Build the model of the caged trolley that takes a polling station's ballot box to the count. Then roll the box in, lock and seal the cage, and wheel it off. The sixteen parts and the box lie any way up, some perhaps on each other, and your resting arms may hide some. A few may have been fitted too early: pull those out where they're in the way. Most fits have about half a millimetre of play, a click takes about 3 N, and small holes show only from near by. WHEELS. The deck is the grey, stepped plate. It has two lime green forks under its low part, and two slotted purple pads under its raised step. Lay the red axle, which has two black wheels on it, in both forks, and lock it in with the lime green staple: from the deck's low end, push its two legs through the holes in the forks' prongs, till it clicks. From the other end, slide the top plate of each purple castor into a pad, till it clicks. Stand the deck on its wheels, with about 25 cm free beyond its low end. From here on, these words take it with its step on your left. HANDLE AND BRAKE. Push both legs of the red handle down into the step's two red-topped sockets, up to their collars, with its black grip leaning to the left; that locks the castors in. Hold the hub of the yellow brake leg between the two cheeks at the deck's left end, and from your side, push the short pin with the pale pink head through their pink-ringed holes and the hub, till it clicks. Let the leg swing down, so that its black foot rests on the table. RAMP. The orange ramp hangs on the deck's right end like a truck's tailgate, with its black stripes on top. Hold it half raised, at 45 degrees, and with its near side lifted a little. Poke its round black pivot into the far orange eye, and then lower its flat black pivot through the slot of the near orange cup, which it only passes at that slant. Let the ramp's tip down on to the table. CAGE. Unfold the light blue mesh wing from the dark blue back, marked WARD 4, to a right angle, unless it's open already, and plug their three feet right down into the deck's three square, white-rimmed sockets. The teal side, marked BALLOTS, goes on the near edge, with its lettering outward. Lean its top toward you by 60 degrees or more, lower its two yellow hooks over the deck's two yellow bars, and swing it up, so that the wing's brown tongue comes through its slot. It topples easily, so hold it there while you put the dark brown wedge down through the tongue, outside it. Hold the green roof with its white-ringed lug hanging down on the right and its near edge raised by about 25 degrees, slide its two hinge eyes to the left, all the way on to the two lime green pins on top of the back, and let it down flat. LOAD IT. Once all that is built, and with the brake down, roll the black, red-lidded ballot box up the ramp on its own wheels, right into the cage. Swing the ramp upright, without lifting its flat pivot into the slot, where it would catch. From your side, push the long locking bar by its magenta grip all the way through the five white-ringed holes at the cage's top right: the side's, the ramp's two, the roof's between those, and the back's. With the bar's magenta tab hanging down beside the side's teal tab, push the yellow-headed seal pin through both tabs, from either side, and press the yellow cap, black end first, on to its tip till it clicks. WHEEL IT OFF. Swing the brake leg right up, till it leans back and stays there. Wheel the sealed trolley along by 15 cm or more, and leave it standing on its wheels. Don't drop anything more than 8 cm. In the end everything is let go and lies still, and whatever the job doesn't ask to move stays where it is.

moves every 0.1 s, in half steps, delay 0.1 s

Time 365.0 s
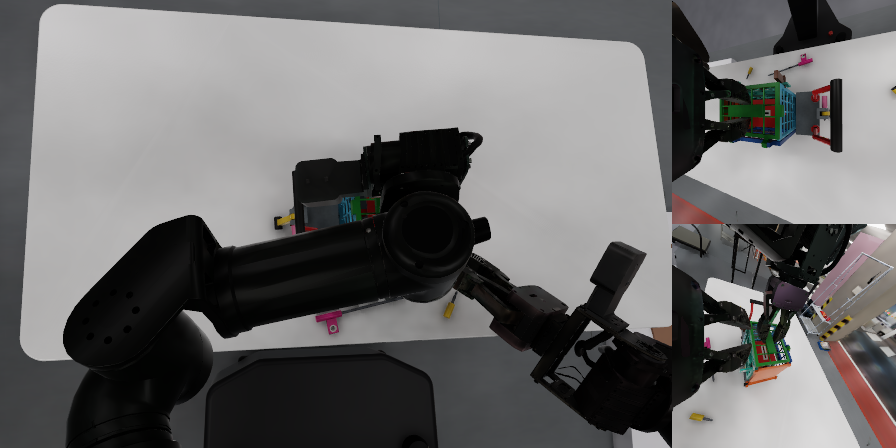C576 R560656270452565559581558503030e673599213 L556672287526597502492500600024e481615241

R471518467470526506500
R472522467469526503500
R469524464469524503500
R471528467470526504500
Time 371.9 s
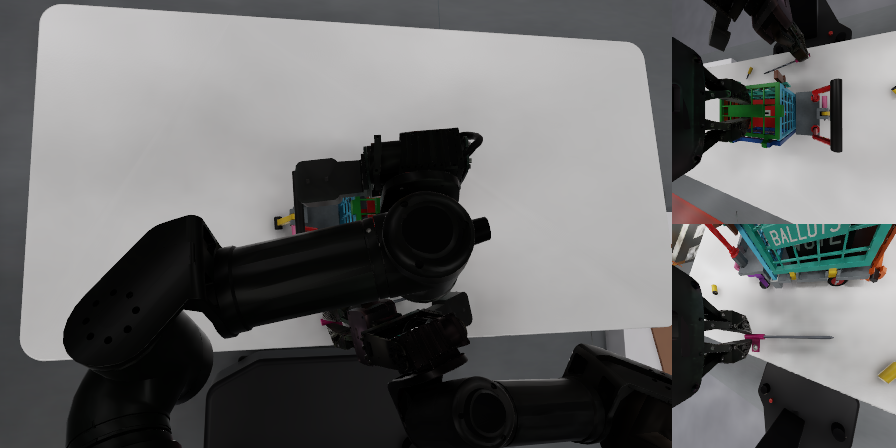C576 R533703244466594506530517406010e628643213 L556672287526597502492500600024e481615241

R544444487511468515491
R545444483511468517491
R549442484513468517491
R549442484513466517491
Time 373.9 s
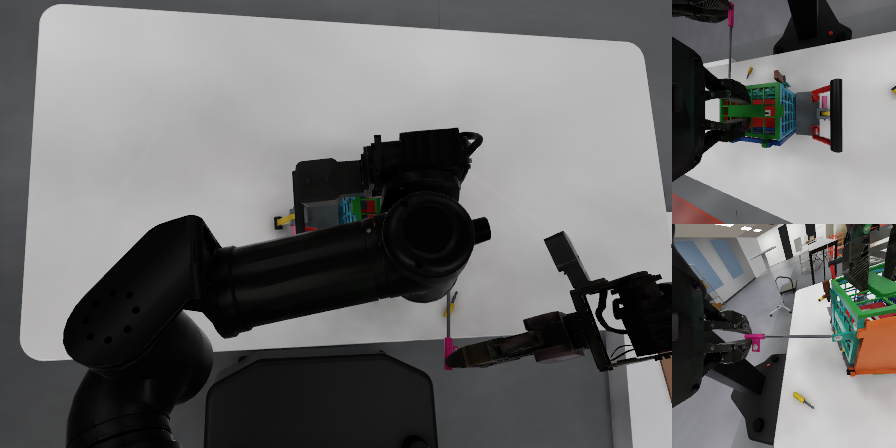C576 R572672231432568471572569491010e675605205 L556672287526597502492500600024e481615241

R510502510507486508491
R506500510505492503491
R506500510505492503491
R509500506505488505491
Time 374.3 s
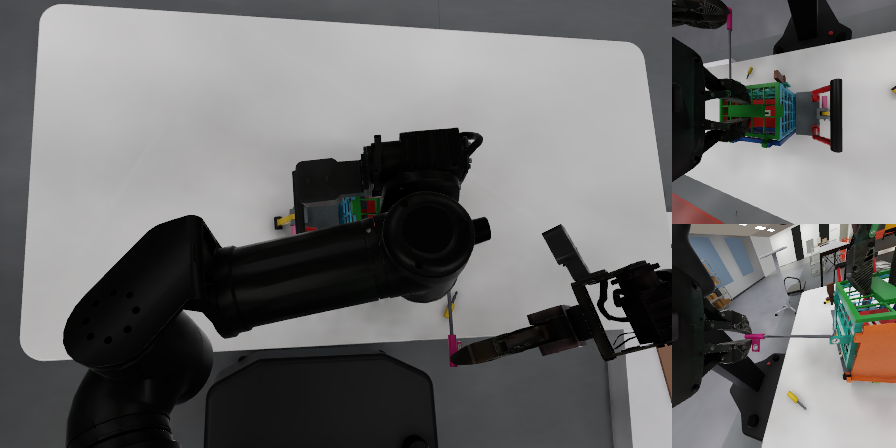C576 R575673231433566467570571500010e673607207 L556672287526597502492500600024e481615241

R502498509503492505491
R498496508
R497496503
R497498503
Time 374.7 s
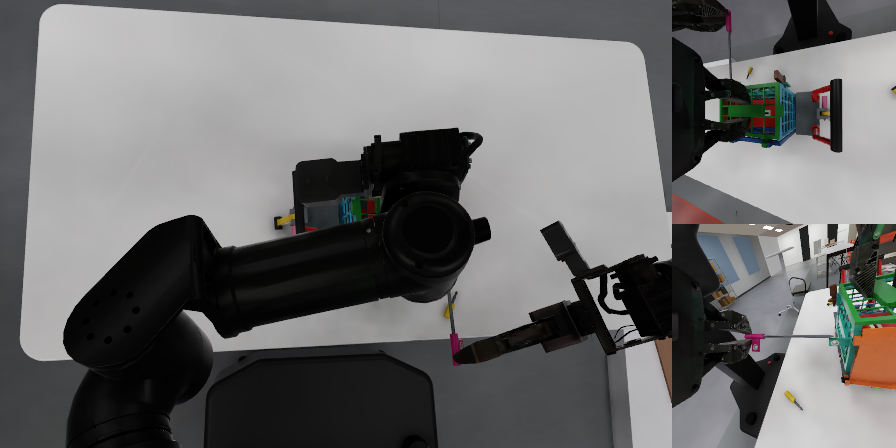C576 R576673232432565465569573502010e672608209 L556672287526597502492500600024e481615241

R497498503
R497496503
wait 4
R500500502
R501502506502500498491
R501504513504500499491
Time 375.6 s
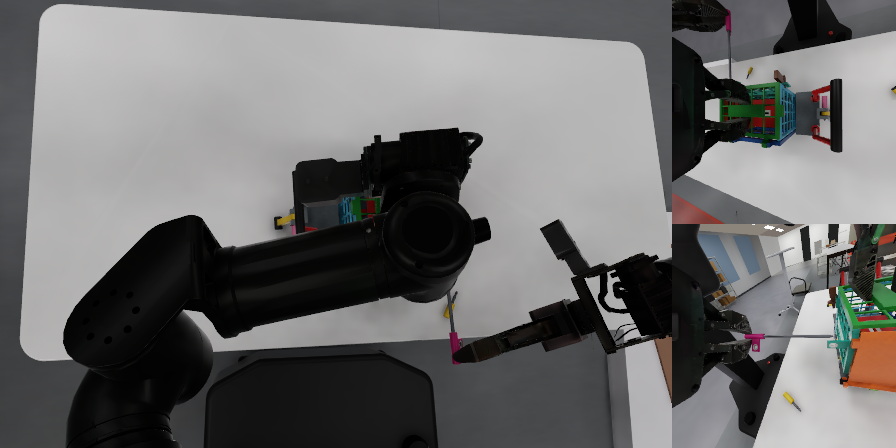C576 R575673233432565466568573504010e671609209 L556672287526597502492500600024e481615241

R500506516
R499504514502500498491
R501504513
R502504509502500498491
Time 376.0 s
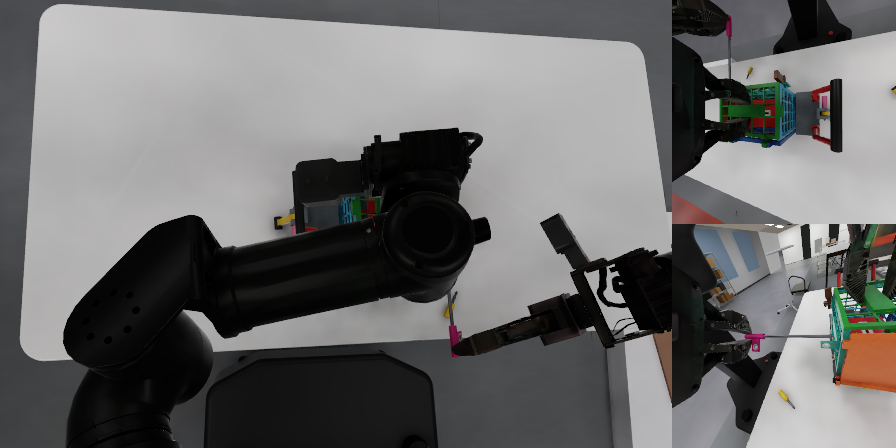C576 R575673236433567467569572506010e671609210 L556672287526597502492500600024e481615241

R503504505
hold
hold
hold
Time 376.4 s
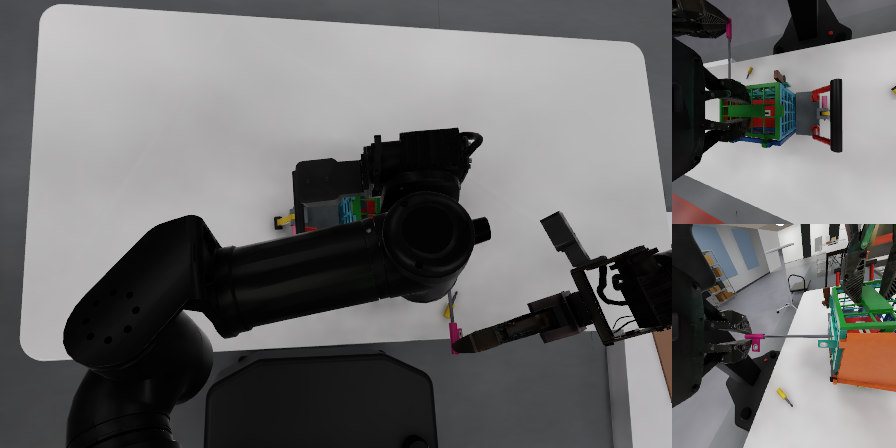C576 R576674236433567467569572506010e670609211 L556672287526597502492500600024e481615241

R500502502
R499502504
R500500508
R500502510
R499502512
R499502512
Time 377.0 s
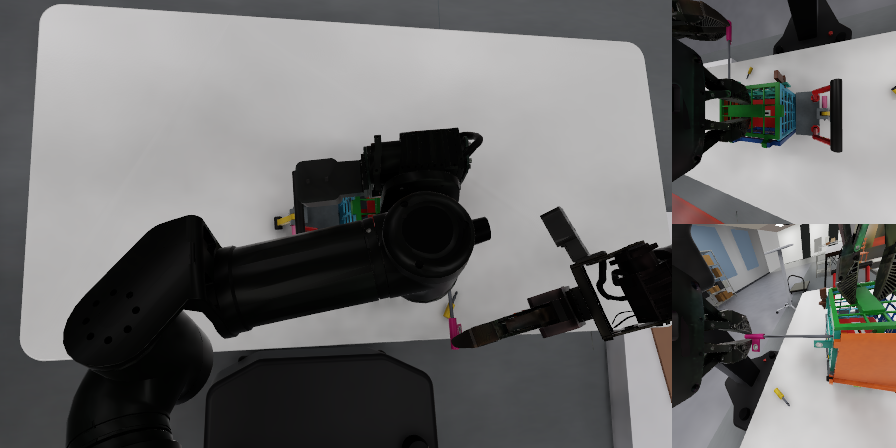C576 R575674238433567468569572506010e669610212 L556672287526597502492500600024e481615241

R499502512
R499502512
R499502512
R499502512
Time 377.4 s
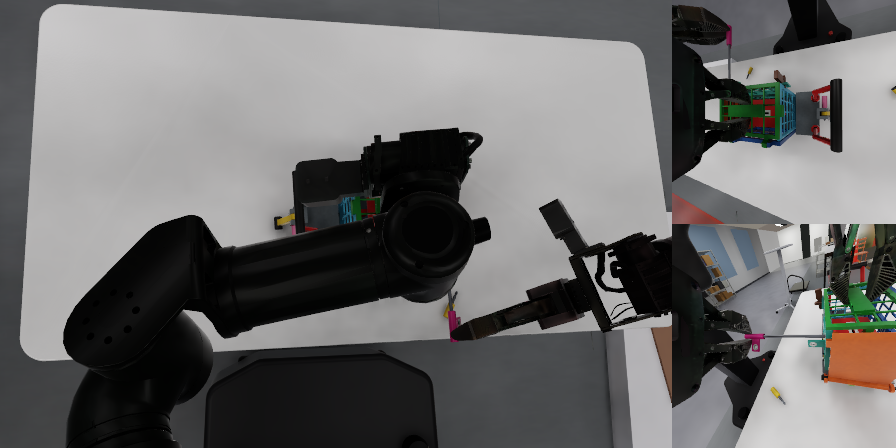C576 R575674241433567468569572506010e668610213 L556672287526597502492500600024e481615241

R500502508
R499502504
hold
Re501492504
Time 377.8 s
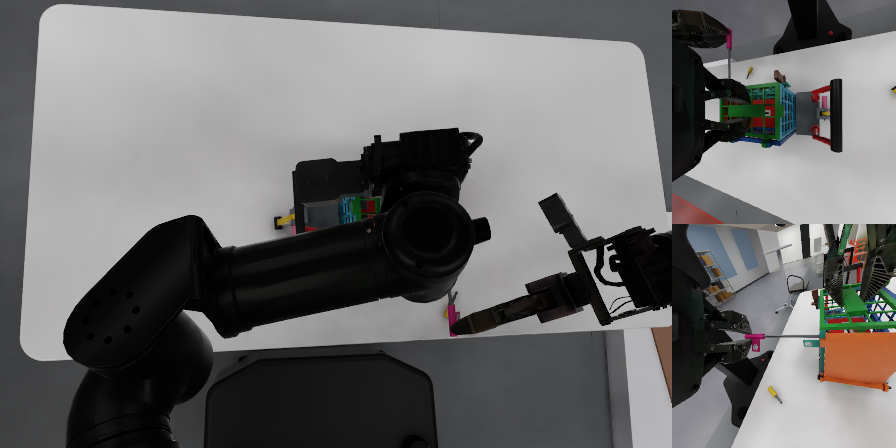C576 R575674242433567468569572506010e667611215 L556672287526597502492500600024e481615241

Re501492504
hold
hold
hold
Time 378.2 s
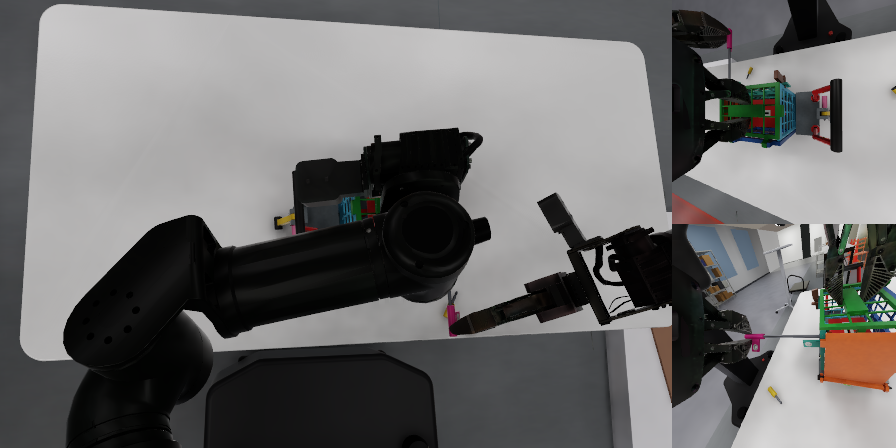C576 R575674242433567467569572506010e667610215 L556672287526597502492500600024e481615241

R501500504
R500500508
R498500516
R497500522
R498500528
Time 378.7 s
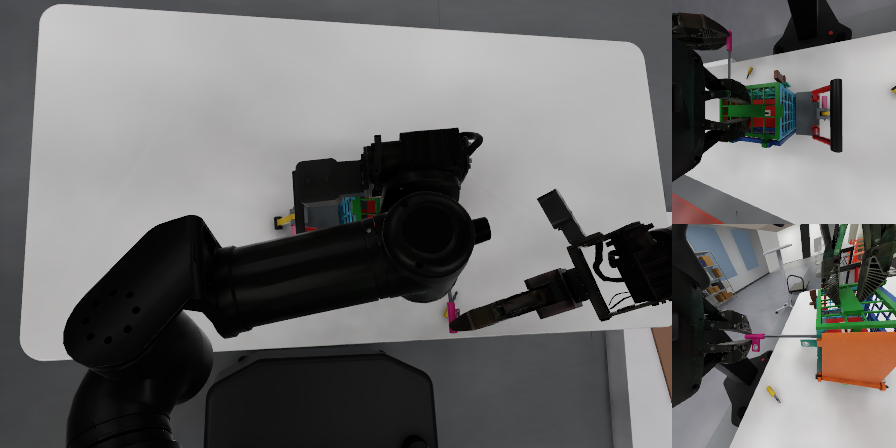C576 R575674245433567467569572506010e666610217 L556672287526597502492500600024e481615241

R497500530
R497500530
R497500530
R497500530
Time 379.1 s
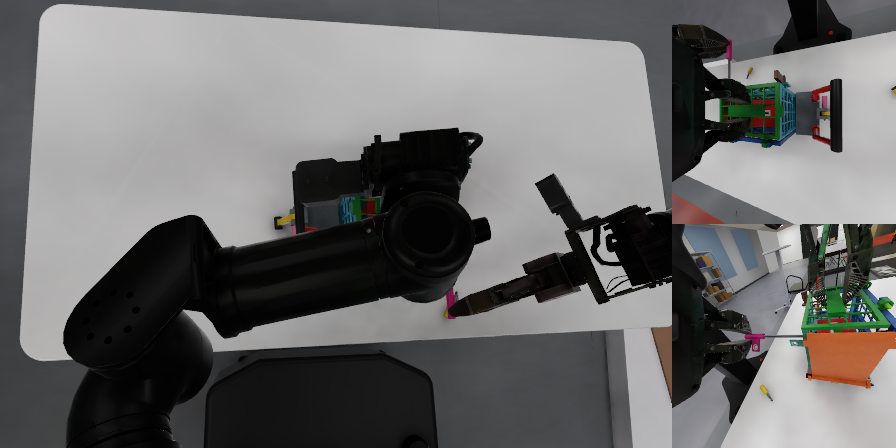C576 R574674250433567467569572506010e663611221 L556672287526597502492500600024e481615241

R497500530e483490531
R497502530e483486531
R497500530
R497500530
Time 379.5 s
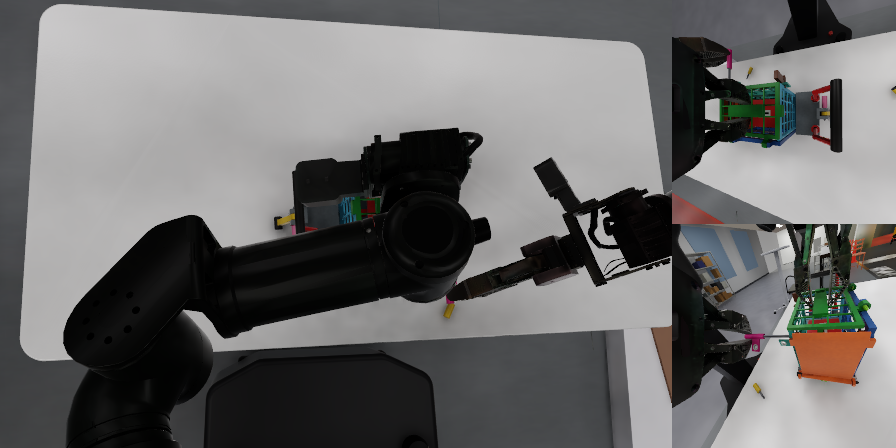C576 R574674256433567467569572506010e660610226 L556672287526597502492500600024e481615241

R497500530
R497500530
R495500530
R498500528e479484530
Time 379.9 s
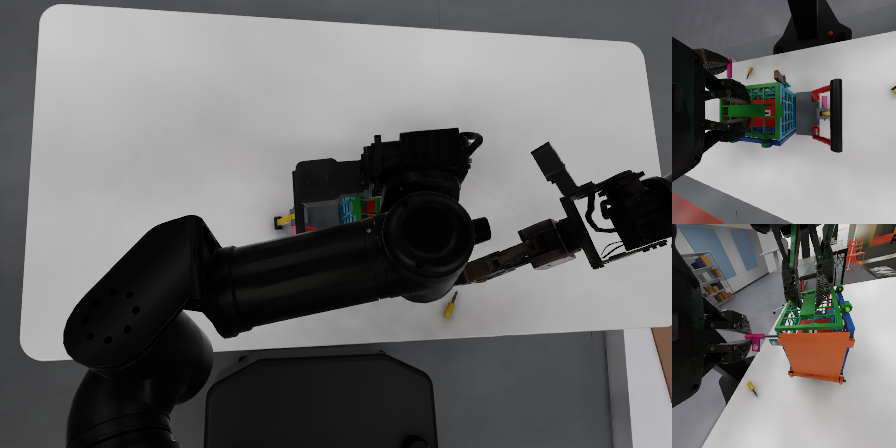C576 R574674261433567467569572506010e656609230 L556672287526597502492500600024e481615241

R496500526e481482529
R500500520
R498500516
R498500516500498500490
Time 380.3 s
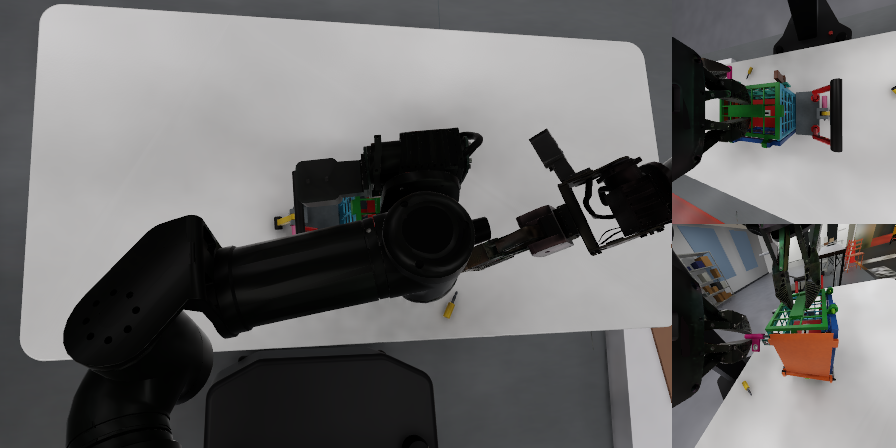C576 R573674265433567467569572506010e654607234 L556672287526597502492500600024e481615241

R498500518e483484523
R497500516e492480519
R499500514
R499500512
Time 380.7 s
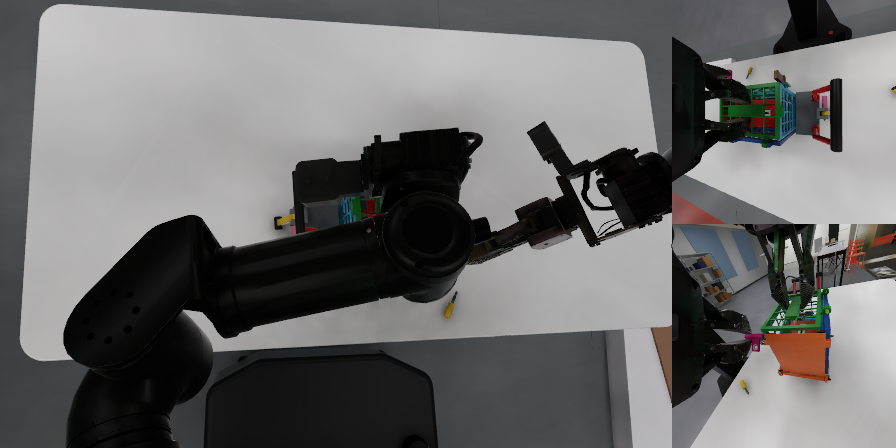C576 R573674267433567467569572506010e652606236 L556672287526597502492500600024e481615241

R498498508
R499498506
hold
hold
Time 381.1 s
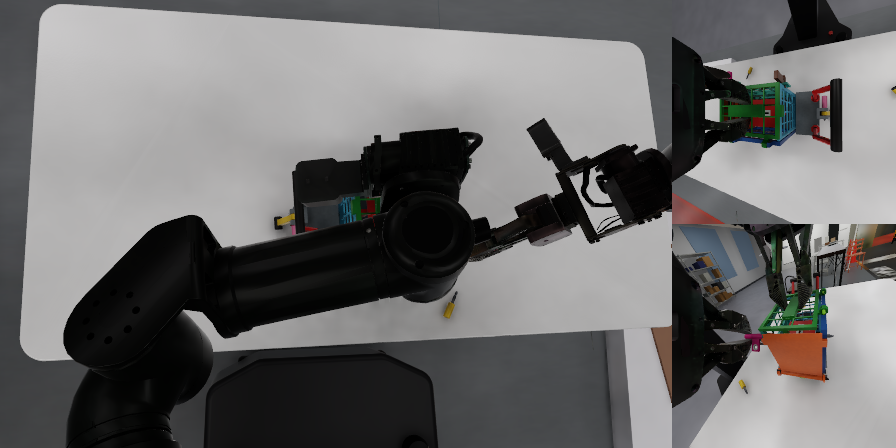C576 R573674268434567467569572506010e651605237 L556672287526597502492500600024e481615241

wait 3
R500500502499500504490
R500500502498500508490
R498498502499500514490
R498498500498500520490e494510499
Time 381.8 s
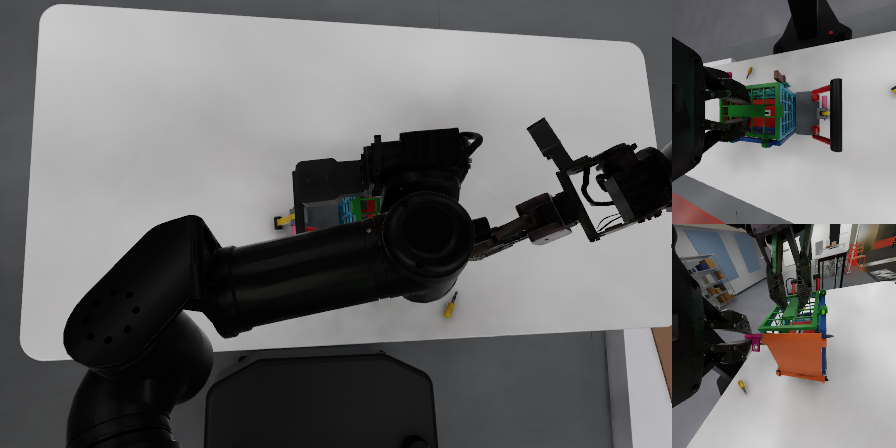C576 R573674268431564466566575507010e649606238 L556672288526597502492500600024e481615241

R498498500496500526490e498502500
R500498498496498528491
R500498498496498526490
R498498498496500528490
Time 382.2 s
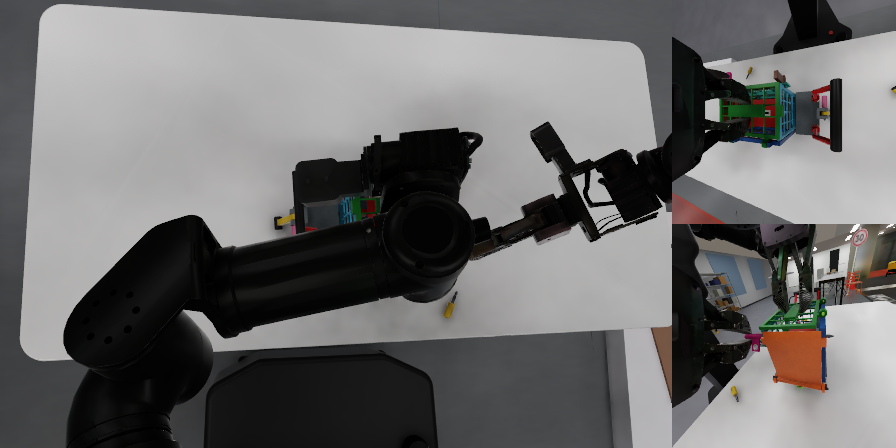C576 R573674268422551464552585505010e649608237 L556672288526597502492500600024e481615241

R498500498496500528490
R499500496496500528490e499492504
R499500496497500524491e497492505
R503500497497498522491
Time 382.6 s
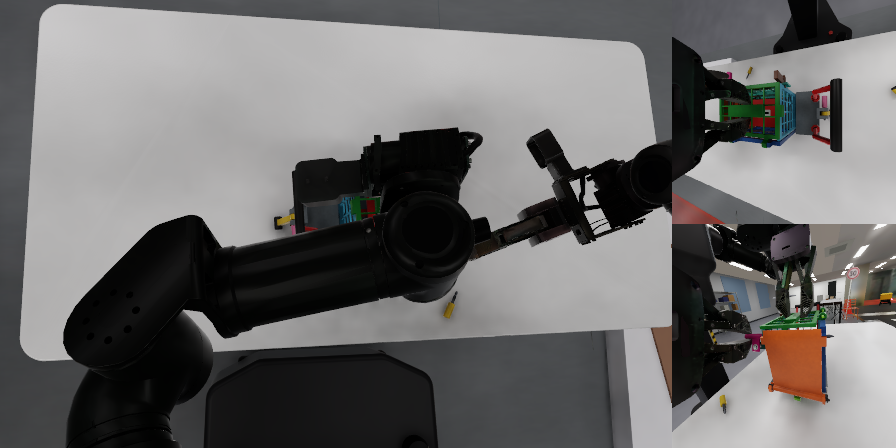C576 R573674268413533464535594503010e648609237 L556672288526597502492500600024e481615241

R503500497498498518491
R500500498497500512491
R498500498497500505516
R498500498498500502516
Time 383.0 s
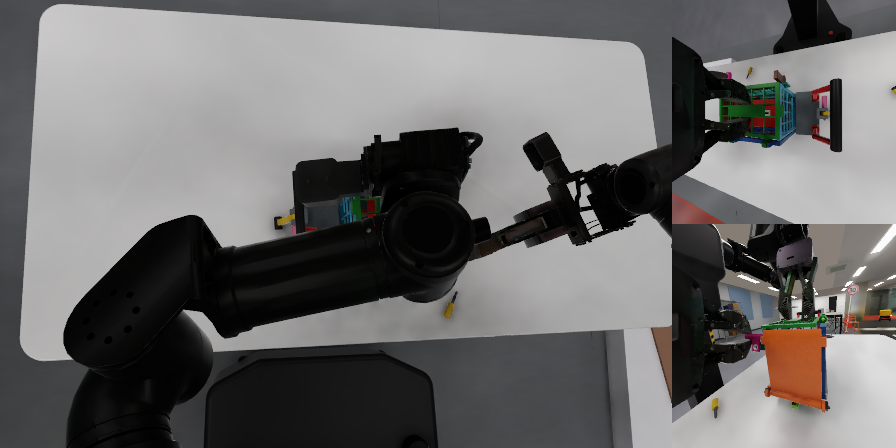C576 R573674268410523463524597503011e647610238 L556672288526597502492500600024e481615241

R500500498500500502514
R503502497500500500506
R503502495
R503502497
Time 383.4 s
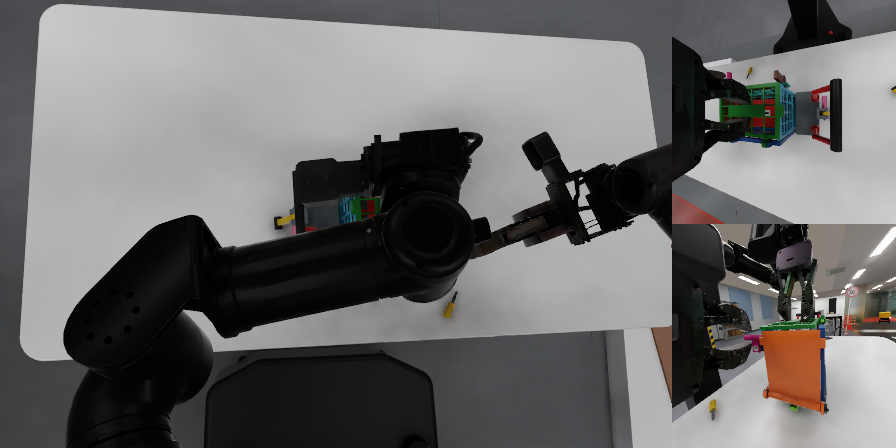C576 R573673268410523463524597503025e647610238 L556672288526597502492500600024e481615241

hold
hold
hold
hold
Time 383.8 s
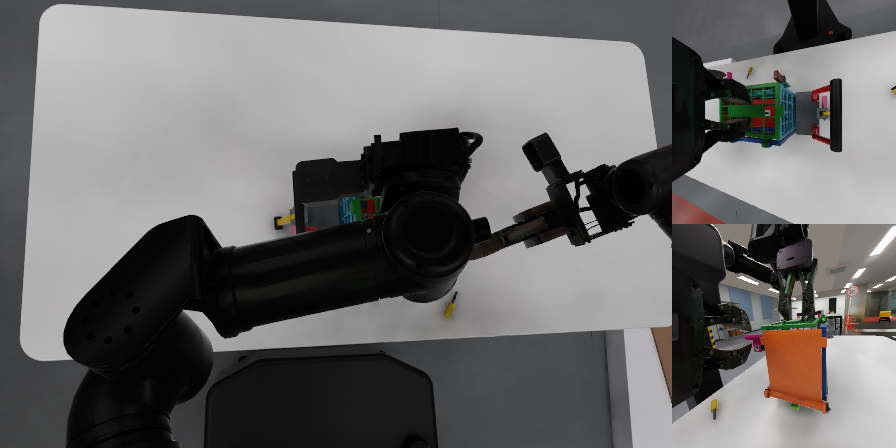C576 R573673268410523463524597503025e647610238 L556672288526597502492500600024e481615241

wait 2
R509498504
R519496508
R534494514500500498500
R543492518503502495500
R537500510507510487500 L500500500500500500516
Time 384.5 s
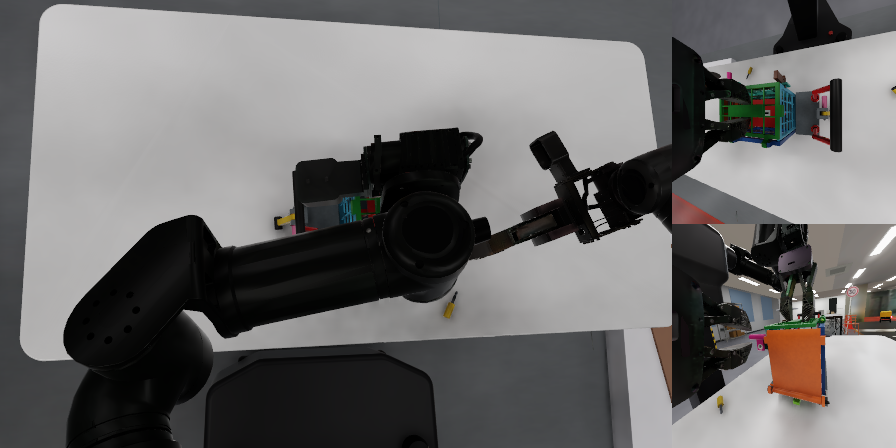C576 R577673269410523463524597502025e648609237 L556672288526597502492500600024e481615241

R527508500510516482500 L500500500500500500516
R513514487513520478500 L500500500500500500514
R505518479516522475500 L501494504500500500506
R504520474514522472500 L501492504
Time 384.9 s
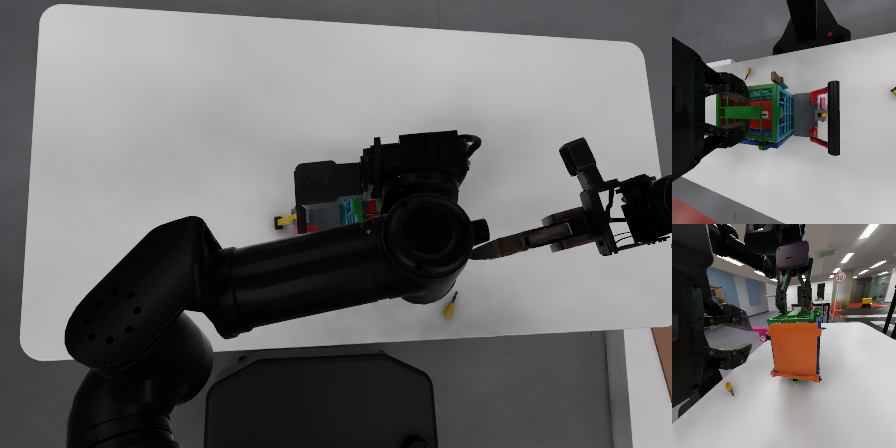C576 R582676270411539477539592506025e659606229 L556673287525597501492501600038e481615241

R504522472514522472500e569474421 L503492505
R503522470514522472507e562466424 L502486502
R502526466515520471507 L496478501
R500524463514520472506 L489462502502502500500
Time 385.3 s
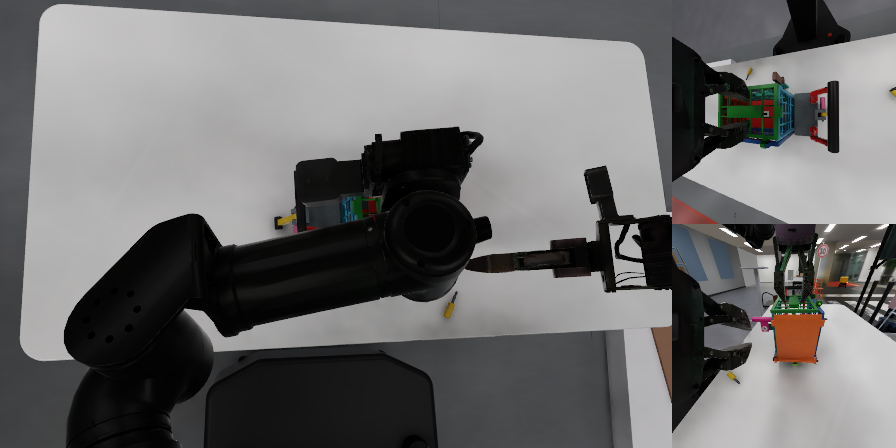C576 R583682266421561500561579507030e673601212 L556671287526597501492501600038e480613242

R497520467514522474500 L483452502502504500500
R498522465512522472500 L481456502504514501500
R496522462512522472500 L480466500506522501500
R494522462512520474500 L476478497508532502500
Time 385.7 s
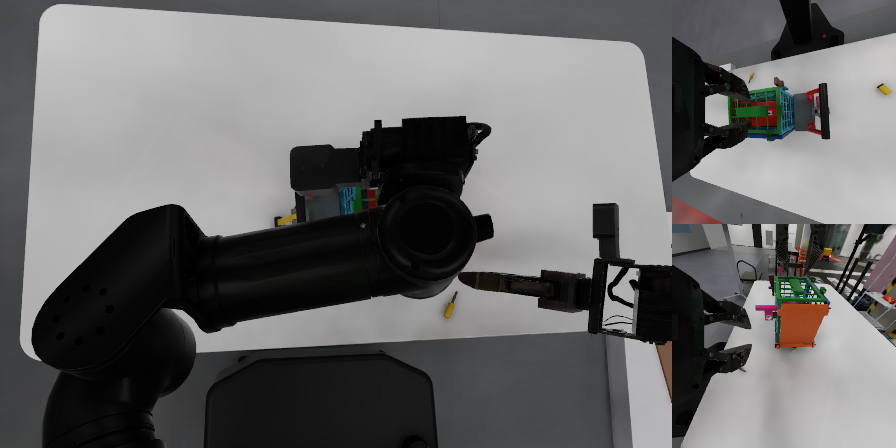C576 R584686262437575521577563503032e679596201 L553663287526597501501499600038e475609242

R495524460512520474500 L476486497508538502500
R494522462512522474500 L474492498508538502500
R493522459512522474500 L474492498508538502500
R490524461512522476500 L472492496508538502500
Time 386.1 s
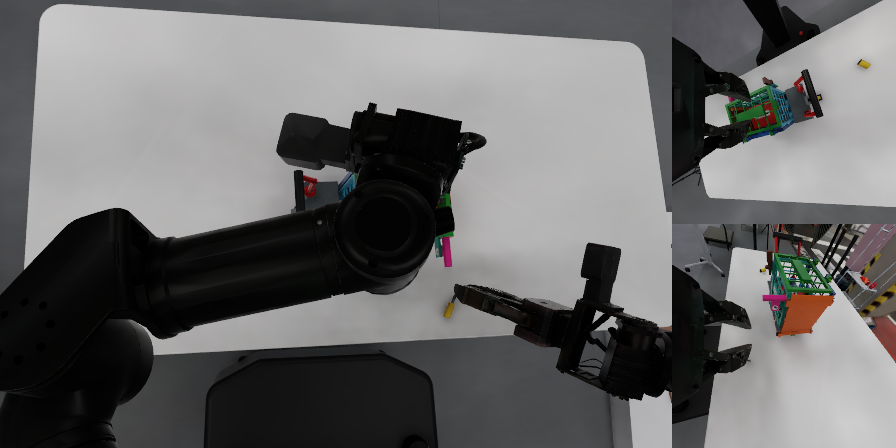C576 R586691258460583539589545495032e679598197 L548661286525597499529493595038e467606240

R487524458510522475500 L472492498508538502500
R491526459510522475500 L472492498508538500500
R488524461511522478500 L469490499508536500500
R490528461510524475500 L467492499508536500500
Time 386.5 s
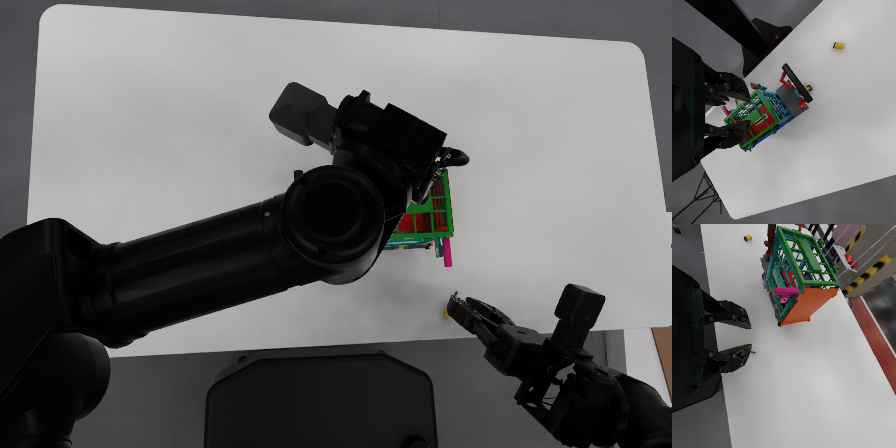C576 R586694254481584551594530486032e675609196 L544660285525597498552488585038e460604238

R492530461510524474500 L469494499508538502500
R492530463512522474500e431598468 L467494501508536502500
R496532464512522474500e428590457 L467494501508536500500
R499532467510524475500 L466496498506536499500
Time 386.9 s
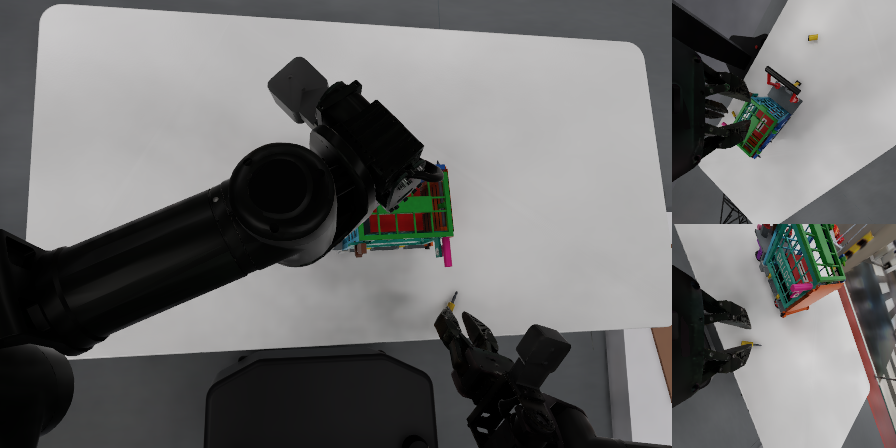C576 R587699248511578562595511470032e660630188 L538658283524597497576483563038e454602235

R498528471510522475500 L465496500506536499500
R504526472504520482500 L463498500508538500500
R513526470499518487500 L463498500508538500500
R506508491502508492500e466510449 L467498501506534499500
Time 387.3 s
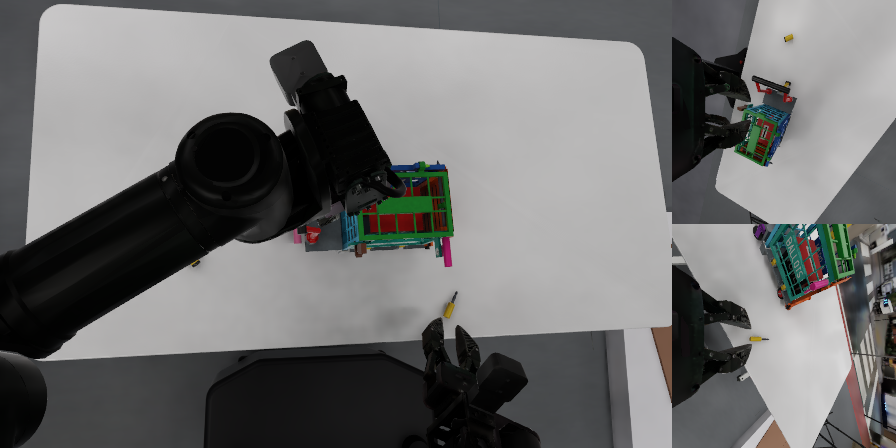C576 R586702245527571565592501460032e648641172 L533658282524597495589480541038e450600233

R500506492 L471500502506526501500
L475502501504522501500
Re485500466 L485502501502512500500e493474503
Re481498457 L487502503502510500500e493470505
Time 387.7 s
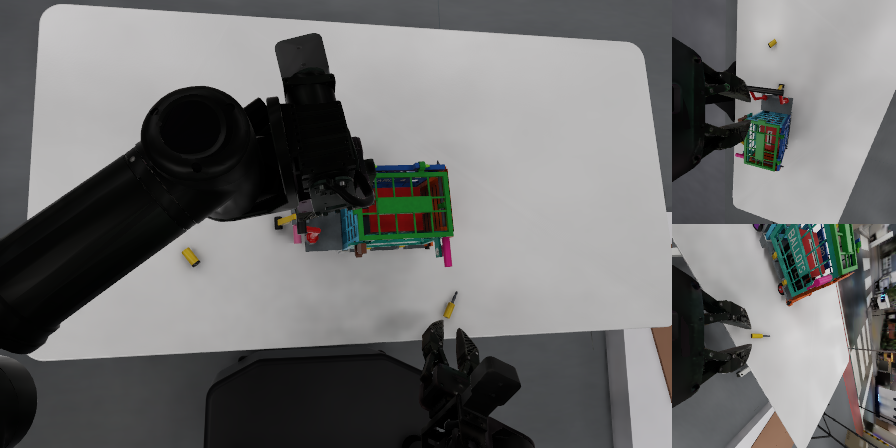C576 R586703244530570565591499459032e643643165 L528658282524597494595478523038e449598233

R503502497 L481500502503514503500
L480502500504516501500
Re480496461 L482502500504516499500
Re472496449 L484502500502512500500
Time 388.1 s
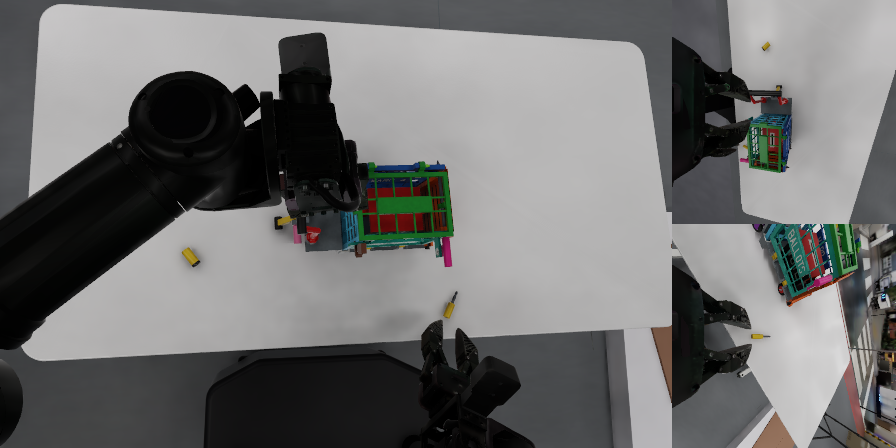C576 R586703245530570565591499459032e641643161 L525658281523597494597478511038e449594233

R504504493 L489500502e497478503
R502502498 L495500503e497478503
L493500503
L496500501
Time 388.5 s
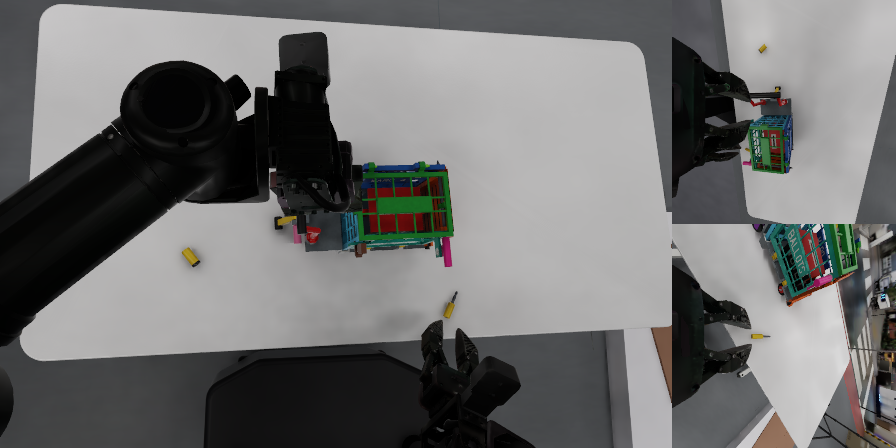C576 R587704244530571564591499458032e639642157 L524658281522597493597478508038e448592234

hold
L484500498502516498500
L472504496506532499500
Re480496469 L466506498508536500500
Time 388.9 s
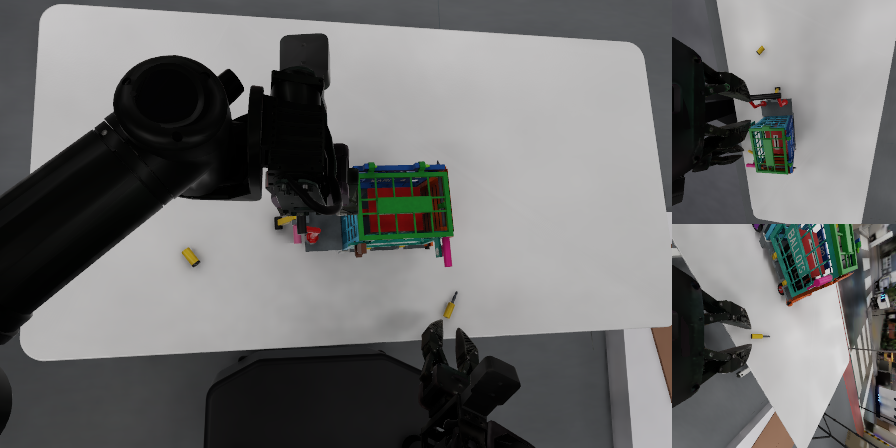C576 R587704244530571564591499458032e638642155 L521659281522597493597478497038e448591234

Re474494461 L468506497507538497500e508476512
R503502495 L467506499507538497500e510472512
L461506500506538499500
Re478494469 L466508497506538499500
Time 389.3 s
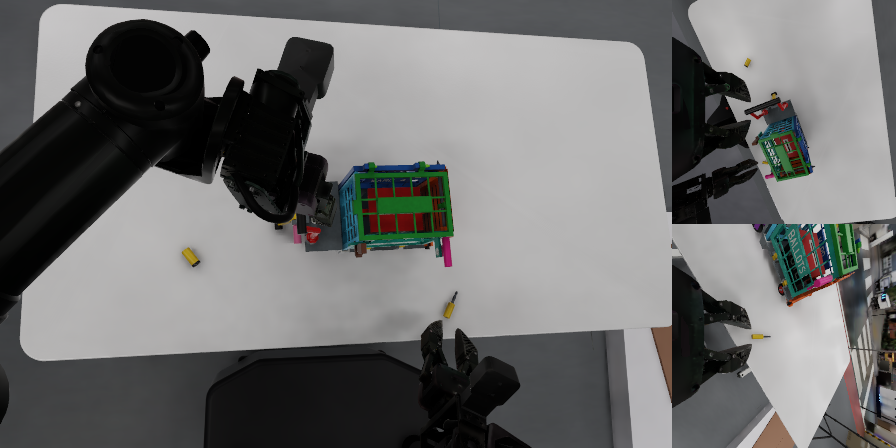C576 R587704243530571564591499458032e635642151 L514660279521597491592477468038e450589236

Re472492461 L470508497507538497500
R503502495 L475510494505538495500
L475512494505538495500
L470506497507538497500
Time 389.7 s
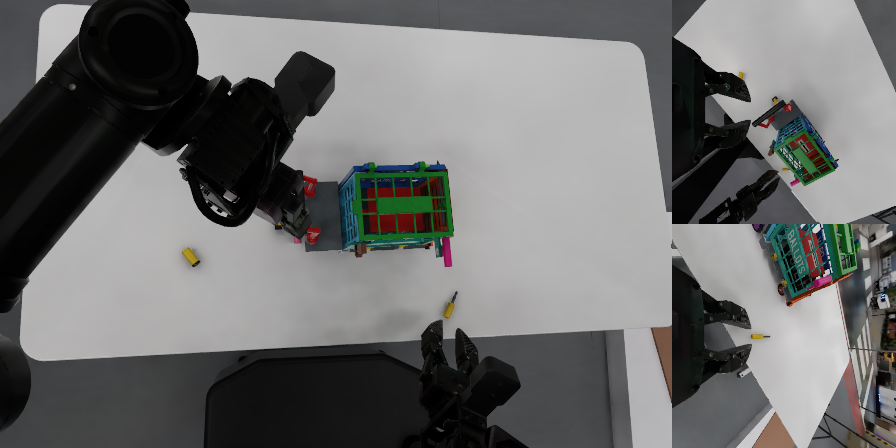C576 R586703244530571564591500458032e633641148 L509663278522597490580476445038e451588237

L462506496509544498500e475452484
L457512492509550498500e466468476
L459512491509552496500e462468469
L458516487507556495500e459464464
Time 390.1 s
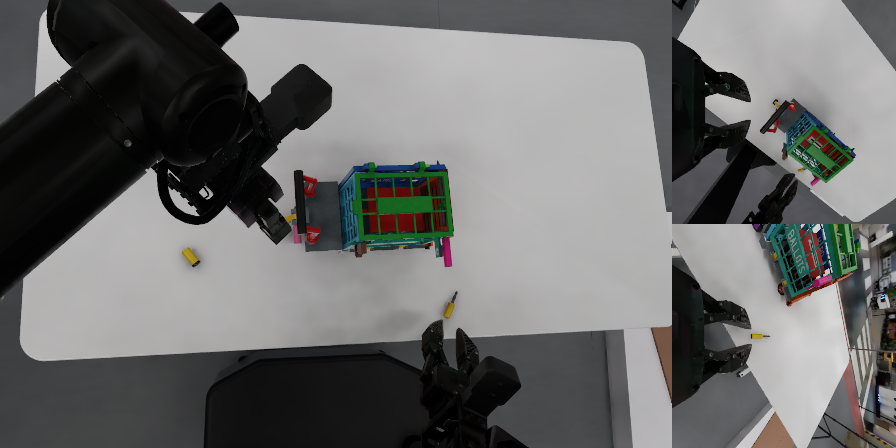C576 R587703244530571564591499458032e632641148 L504666279521597490567478429038e448581235

L457518482507556495500e459464462
L458524478505554497500e463472463
L460528479504544499500
L466528486505538497500
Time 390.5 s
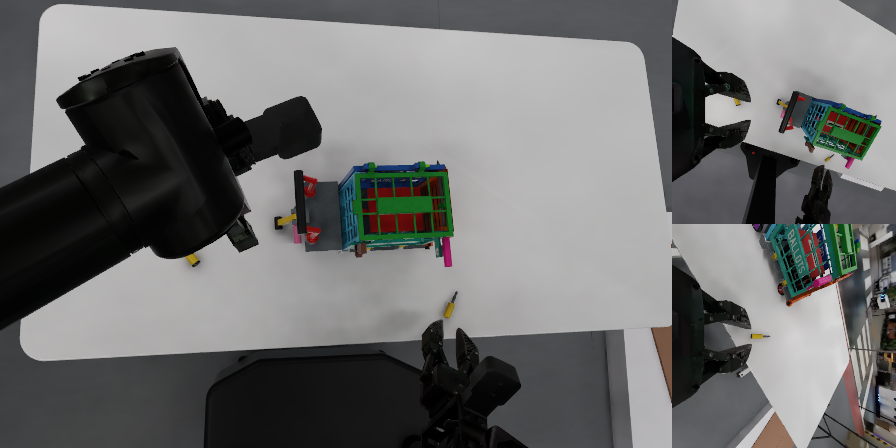C576 R587703244530571564591499458032e632641148 L496669277521597488537481409038e441576228

L466526486503538497500
L468528489505538497500
L470530489505538497500
L470532487503538497500
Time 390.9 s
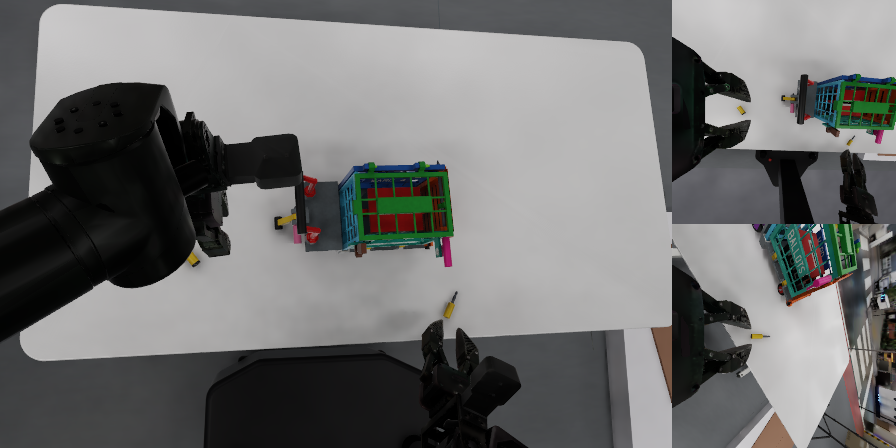C576 R587703244530571564591499458032e632641148 L490674276519597486509484402038e436576223

L469534491503538495500
L469536491505536495500
L468540489503536495500
L470542487503538495500
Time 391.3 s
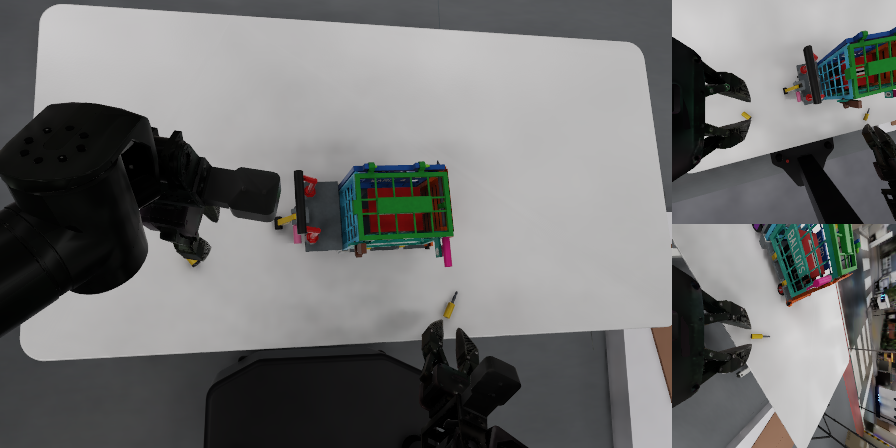C576 R587703244530571564591499458032e632641148 L485681274519597485476489403038e433578219

L469544491503536497500
L472546490503536497500
L474546490503538495500e502530500
L477546491503536495500e505532505
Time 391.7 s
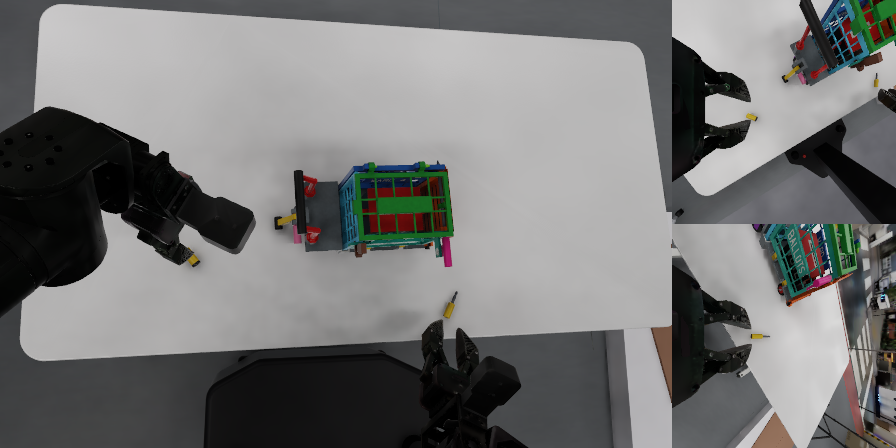C576 R587703244530571564591499458032e632641148 L479689273518597483450494414038e433582219

L481542494501530494500
L488532497501522496500
L490526498502518498500
L493524496502516498500
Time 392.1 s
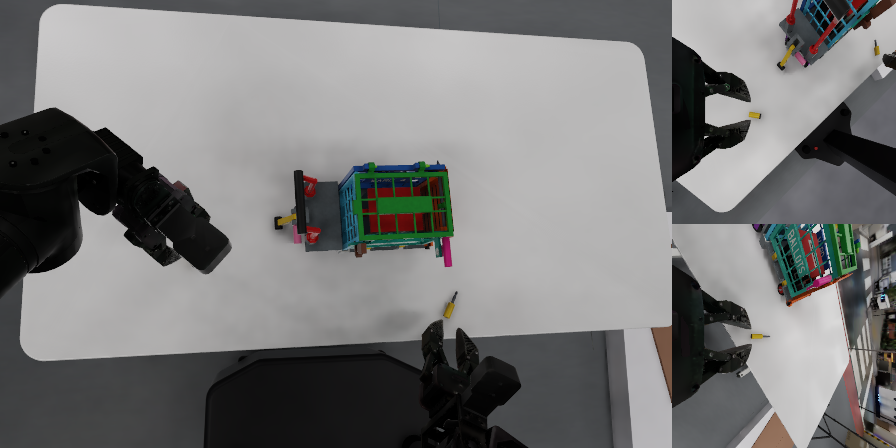C576 R587703244530571564591499458032e632641148 L476696273517597482435497424038e435586220

L493522494500514498500
L493520496500512498500
L493518496500510498500
L495516497500510498500
